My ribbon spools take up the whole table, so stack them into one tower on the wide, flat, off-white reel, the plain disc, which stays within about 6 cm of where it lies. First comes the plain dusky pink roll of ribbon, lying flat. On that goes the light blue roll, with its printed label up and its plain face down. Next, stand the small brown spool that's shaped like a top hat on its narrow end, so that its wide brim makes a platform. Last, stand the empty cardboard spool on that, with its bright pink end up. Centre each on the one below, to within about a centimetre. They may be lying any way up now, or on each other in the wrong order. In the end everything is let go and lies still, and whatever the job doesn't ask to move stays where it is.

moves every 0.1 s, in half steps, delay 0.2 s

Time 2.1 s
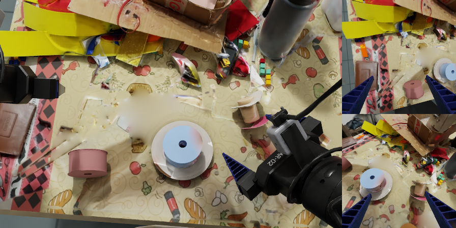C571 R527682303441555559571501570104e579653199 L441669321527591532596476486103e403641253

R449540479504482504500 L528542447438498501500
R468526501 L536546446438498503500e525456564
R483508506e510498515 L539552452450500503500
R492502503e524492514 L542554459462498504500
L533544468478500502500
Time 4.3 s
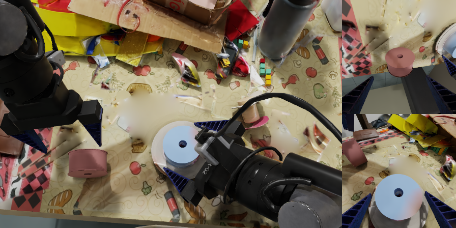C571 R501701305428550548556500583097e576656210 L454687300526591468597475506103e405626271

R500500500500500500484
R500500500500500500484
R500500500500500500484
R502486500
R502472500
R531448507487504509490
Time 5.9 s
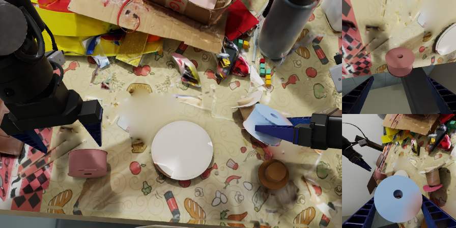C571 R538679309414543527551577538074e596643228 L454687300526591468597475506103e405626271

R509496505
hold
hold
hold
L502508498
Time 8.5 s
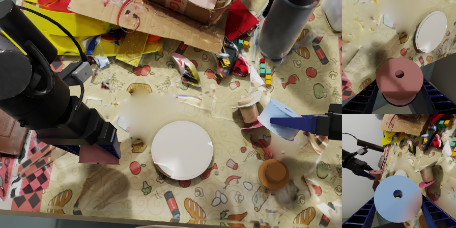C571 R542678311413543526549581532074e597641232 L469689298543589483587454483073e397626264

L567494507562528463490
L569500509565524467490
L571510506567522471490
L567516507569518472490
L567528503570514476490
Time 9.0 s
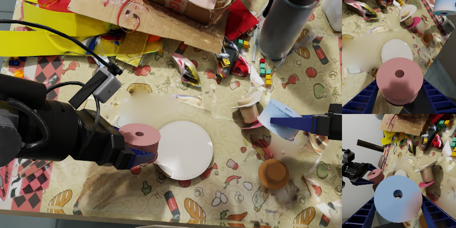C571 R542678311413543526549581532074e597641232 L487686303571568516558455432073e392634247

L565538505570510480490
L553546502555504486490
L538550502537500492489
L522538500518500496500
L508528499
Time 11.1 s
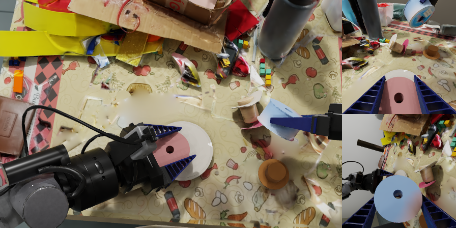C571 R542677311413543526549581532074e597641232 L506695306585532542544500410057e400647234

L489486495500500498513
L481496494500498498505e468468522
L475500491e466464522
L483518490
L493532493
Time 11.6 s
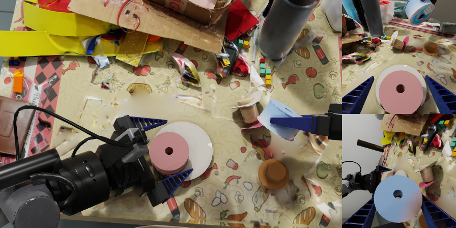C571 R542677311413543526549581532074e597641232 L501695304584534542545500411102e396644235

L496530498496498502500e535540448
L496512502e522524465
L497498506
L500496502
L502496502
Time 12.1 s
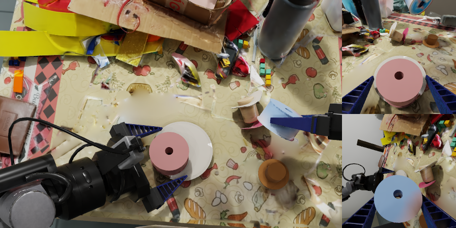C571 R542677311413543526549581532074e597641232 L499700303583536542545500411102e399647229

L502496502
L500496502
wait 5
L500500500500500500460
L500500500500500500460
L500500500500500500468
L500500500500500500484
L500500500500500500484
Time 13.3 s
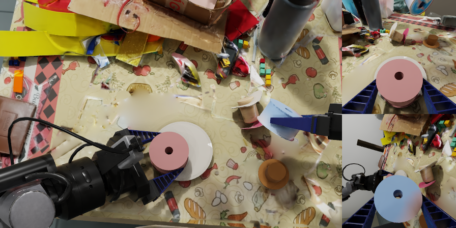C571 R542677311413543526549581532074e597641232 L499700303583536542545500411074e399647229

L500500500500500500484
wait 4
L502494500
L502488502
L506488501
L508490501
L521492506e499496526
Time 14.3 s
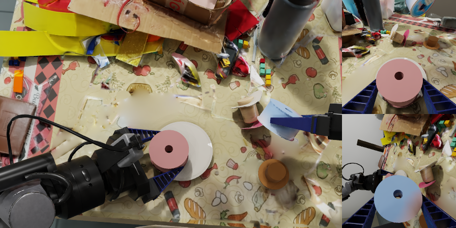C571 R542677311413543526549581532074e597641232 L499699303583536542546499411073e398646229

L532494513e511504529
L529498511
L521506506
L509506505
L502504502e499496508
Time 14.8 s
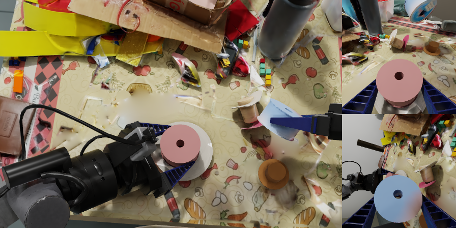C571 R542677311413543526549581532074e597641232 L505697306583536542545499411073e400647234

hold
hold
hold
hold
hold
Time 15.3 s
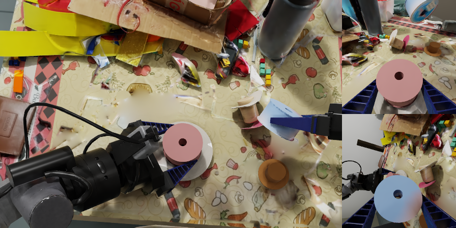C571 R542677311413543526549581532074e597641232 L506698306583536542545499411073e401647235

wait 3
R490500499494502505490 L500504498502500500490
R480500500487506507490 L500510498
R458500501466514522490 L500512498
R442498500451518531490 L500510500
R430500500438520539490 L500506500502498500530e490486523
R422498500430520544490 L498504500502498500530e490486523
R426502500432516540490 L491490493500502500522
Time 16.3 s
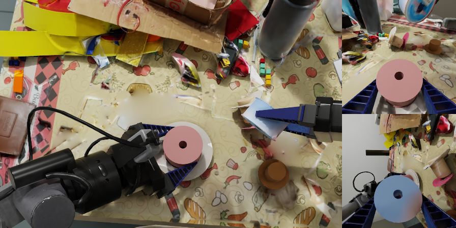C571 R533677311409534525535594500074e593644233 L506700306583535543546500411077e400647236

R436502501439512535490 L481480490498500500505
R454500501460508522490 L472452485490496499500
R468502499477504513490 L465430478481494496500
R484500500491502507490 L481412492463484492500
R492502499 L502414500447480494500
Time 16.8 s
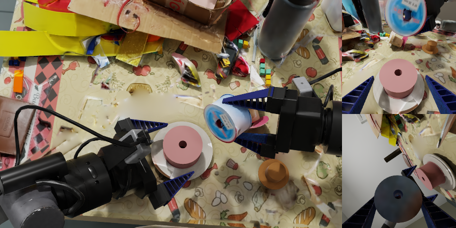C571 R519677311405519523506587452074e585648236 L502696304583537542546498411102e397644233

L521408512443472492500
L532414517441470492500
L545426521445470492500
L551442527449470495500
L544472519472484497500
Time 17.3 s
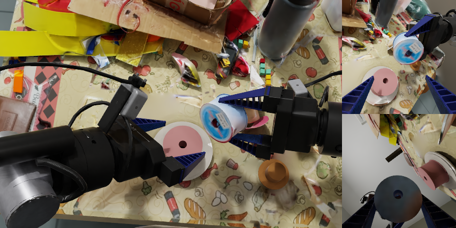C571 R517677311404517523503586448074e584649236 L503676303577552537562455436102e405650233

L532498519494496499500
L515512506
L506502501
hold
hold
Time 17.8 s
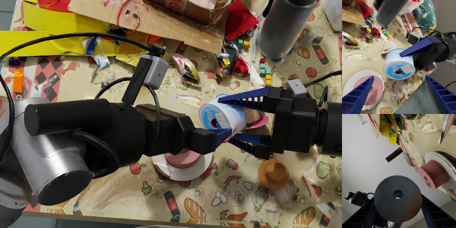C571 R517677311404517523503586448074e584649236 L513670307573559534568441457102e417653246

L508506503500502500500
L517512508502504498500
L532526517
L543536522500502498500
L536530514
L525522509
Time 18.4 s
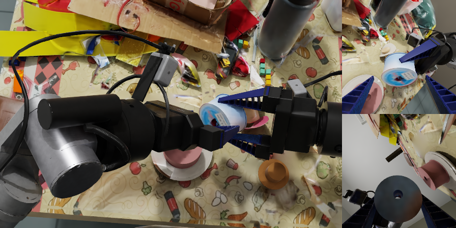C571 R517677311404517523503586448074e584649236 L516673310574558534567441455102e420654246

L513510505500502500460
L504502502500502500460
L500500500500500500468
L500500500500500500486
L500500500500500500486
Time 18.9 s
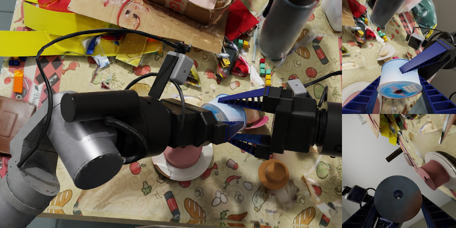C571 R517677311404517523503586448074e584649236 L522677312575558533566440454072e424654248

L500500500500500500486
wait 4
R500500500500500500528
R500500500500500500528
R500500500500500500520
hold
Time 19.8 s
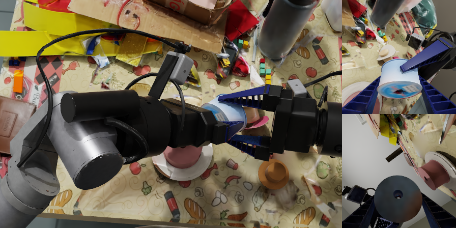C571 R517677311404517523503586448081e584649236 L522677312575558533566440454072e424654248

hold
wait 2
R514496497
R527494493
R561496487495498492500
R584498479491494489500
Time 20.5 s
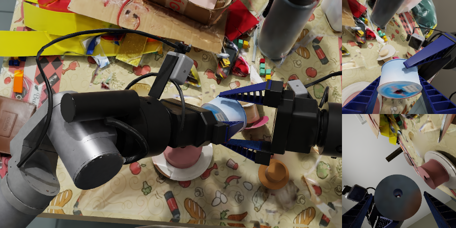C571 R518676310404517523503586448100e585648236 L522677312575558533566440454071e424654248

R588508478477488472500 L491496495494498501490
R578518479465484457500 L483494492488498503490
R560522481466482449500 L475498491471492511490
R548528481466482449500 L471502491454488519490
R540528482466482449493 L471504491442482524490
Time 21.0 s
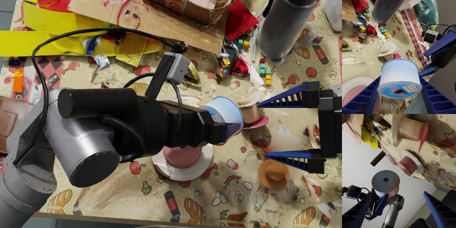C571 R537679305410542508527570434100e595638240 L519678310573562529568438461071e424653251

R539530486466486447492 L469508491439478531490
R537532486470488447488 L469510489440476537490
R534534484472488445492 L469512491442472538490e537436580
R526538481475490450490 L469514491446470542490e538430572
R516540482479492456493e473474547 L463520490449470550490
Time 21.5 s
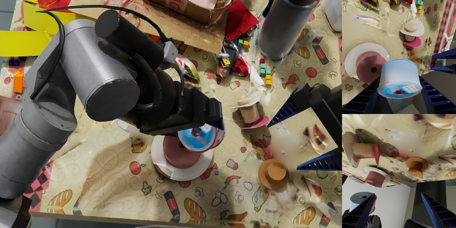C571 R548688300440577479560525424089e596627254 L511680306549587500587451508071e434643268

R506538483487496475500e487482526 L470522487457472547490
R499530490497498492500 L475526489463474544490
R501516494 L481532494477484527490e527460523
R502506498 L488532497491494511490
L490522499499498506490
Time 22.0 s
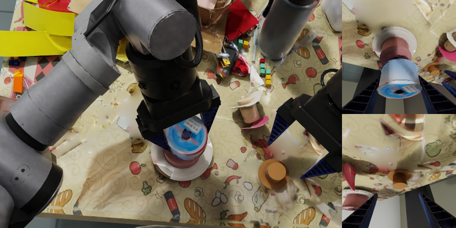C571 R550697296462586466566500425081e592623262 L504686303518594472590496543071e446630281

Re502490504 L498506498
Re502490504
R504498502
hold
hold
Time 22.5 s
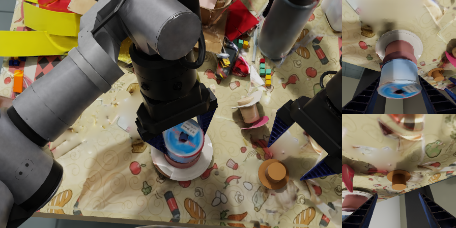C571 R550697295462586466566500425081e592623262 L503689303515594470590500544071e447628282

hold
hold
hold
hold
R496510496 L500504500
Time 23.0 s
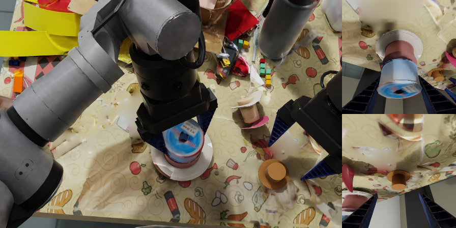C571 R550697295462586466566500425081e592623262 L503689303514594470590500544071e447628282

R493518493 L500508500504500498490
R486536481 L502514502
R479552476 L500520500504500498490e481492506
R483544478 L500516500e479484510
R488528483 L494510503
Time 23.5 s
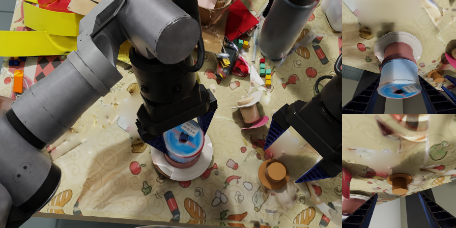C571 R548702294462586467566501425081e592624261 L503691303516595471590498544071e446629281

R495514492500498500460 L500504500500502500532
R497508494498498500460 L500504500500500500532
R500504498498500500460 L500488502500500500524e489476513
R500502498500500500468e502490504 L498474504500500500506e484464518
R500502498500500500468e504490504 L486448518501500494500
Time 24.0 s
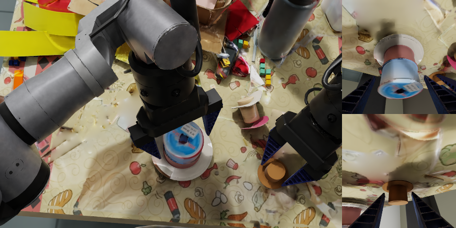C571 R546707292462586466566500425053e591627260 L503692303516595472590498544099e442626283

R502502498500498498468 L482430518500498486500
R500488500 L474430523501494468500
R500474500 L472436519501494452500
R496438502 L462450520500490444500e383512464
R490408505 L464450520501490439500e392518451
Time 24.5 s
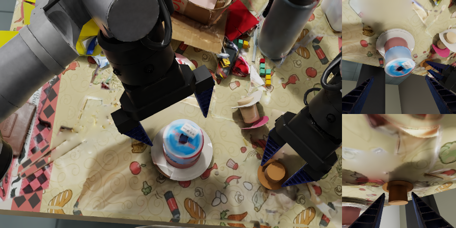C571 R546706291462586466567499425053e592625260 L499678307532591472587483546102e431621284

R471394515514490517490 L460460520502486441496
R454392519523482528490 L464462518501486437500
R434408523536474538490 L464468518503486439493
R421422529547468545490 L466470522503484439495
R414440527553468547490 L478478517501486450495
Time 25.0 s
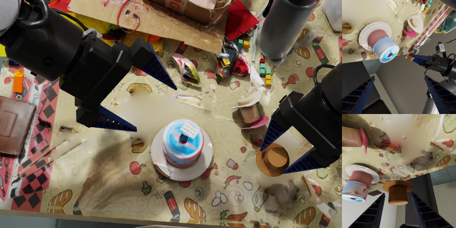C571 R540683295454584472572517433053e598619258 L491665311577560479561439551098e409629272

R413450530557468546490 L487486511500486460500
R410460528561470542490 L507494505500492478500
R408464528563474539490 L518506502499496492500
R410468526566478535490 L516502500
R410470528568480531490 L504502500
